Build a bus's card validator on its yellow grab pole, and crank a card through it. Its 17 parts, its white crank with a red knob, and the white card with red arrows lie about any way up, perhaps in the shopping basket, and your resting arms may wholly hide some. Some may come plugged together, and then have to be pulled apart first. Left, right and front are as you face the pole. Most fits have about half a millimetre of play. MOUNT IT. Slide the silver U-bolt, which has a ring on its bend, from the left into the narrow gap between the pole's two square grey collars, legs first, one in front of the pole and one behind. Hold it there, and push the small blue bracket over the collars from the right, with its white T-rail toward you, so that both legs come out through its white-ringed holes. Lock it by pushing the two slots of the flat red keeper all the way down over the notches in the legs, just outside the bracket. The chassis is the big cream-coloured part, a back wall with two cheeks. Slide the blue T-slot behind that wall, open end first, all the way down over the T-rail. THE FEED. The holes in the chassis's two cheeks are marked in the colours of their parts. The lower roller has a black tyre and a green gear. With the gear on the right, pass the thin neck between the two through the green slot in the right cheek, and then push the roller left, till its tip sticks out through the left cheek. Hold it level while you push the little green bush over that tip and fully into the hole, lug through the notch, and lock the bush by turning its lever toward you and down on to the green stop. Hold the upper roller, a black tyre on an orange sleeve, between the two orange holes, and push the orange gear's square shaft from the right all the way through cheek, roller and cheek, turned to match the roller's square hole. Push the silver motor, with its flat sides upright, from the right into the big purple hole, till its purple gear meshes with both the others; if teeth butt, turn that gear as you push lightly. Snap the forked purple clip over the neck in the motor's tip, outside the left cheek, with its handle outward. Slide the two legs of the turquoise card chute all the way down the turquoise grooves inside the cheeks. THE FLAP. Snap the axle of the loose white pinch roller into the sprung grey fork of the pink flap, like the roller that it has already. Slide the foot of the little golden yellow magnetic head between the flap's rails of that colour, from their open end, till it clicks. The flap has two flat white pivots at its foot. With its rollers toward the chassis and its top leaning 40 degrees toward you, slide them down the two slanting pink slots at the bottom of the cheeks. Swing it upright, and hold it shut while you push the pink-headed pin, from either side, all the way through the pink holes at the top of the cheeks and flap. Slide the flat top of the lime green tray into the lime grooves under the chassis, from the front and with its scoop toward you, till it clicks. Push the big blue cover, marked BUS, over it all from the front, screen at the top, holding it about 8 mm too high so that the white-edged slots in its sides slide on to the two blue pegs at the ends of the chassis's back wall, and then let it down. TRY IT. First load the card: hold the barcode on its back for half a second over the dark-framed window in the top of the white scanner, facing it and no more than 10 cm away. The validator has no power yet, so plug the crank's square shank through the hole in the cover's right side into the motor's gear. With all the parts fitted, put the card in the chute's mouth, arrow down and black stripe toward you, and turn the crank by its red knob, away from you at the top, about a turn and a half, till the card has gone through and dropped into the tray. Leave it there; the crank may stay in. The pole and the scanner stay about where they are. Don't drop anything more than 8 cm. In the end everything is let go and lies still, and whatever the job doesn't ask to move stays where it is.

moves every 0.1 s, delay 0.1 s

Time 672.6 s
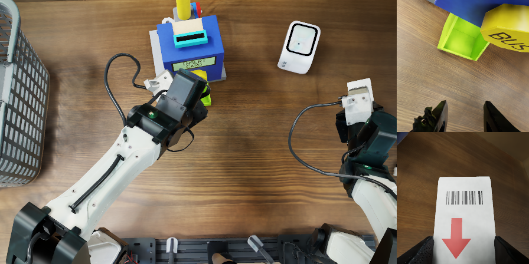C573 R597696328532547583580440503052 L494689322520587545577458547030

R461515490493477486490 L508493496482490482500
R460516489493477486490 L507494496481490483500
R460517488494477486490 L509496495481490484500
R460516488495477486490 L509496495481489484500
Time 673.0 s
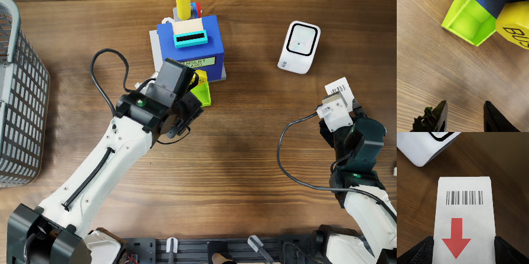C573 R584695327519544588568430520052 L493687319529590532565457563030

R461516487495477485490 L509495495480489484500
R461516487496477485490 L508495496480489485500
R462515487497478485490 L509495496480489485500
R463516486497478485490 L510495496479489486500
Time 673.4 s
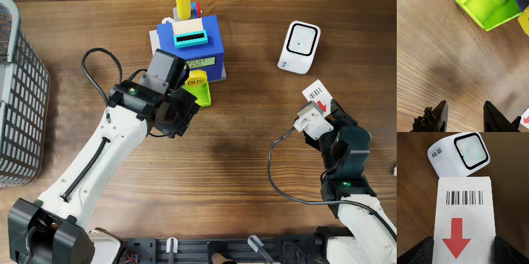C573 R572695326505541591551421533052 L494686316539590518551463578030

R463515485497478484490 L510495496479488486500
R464514485498478484490 L511495498479488486500
R464514485499478484490 L510495497478488487500
R465515484499479483490 L510495498478488488500
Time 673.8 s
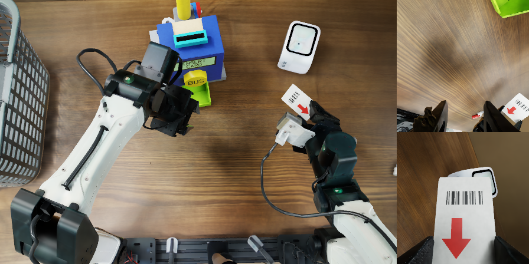C573 R560694323492538592531413539052 L496685313548588504537475589030

R465514483500479483490 L511495499478488488500
R467512483501479483490 L511495500478487488500
R468511483502480483490 L511496500477487489500
R467510483502480483490 L511496501476487490500
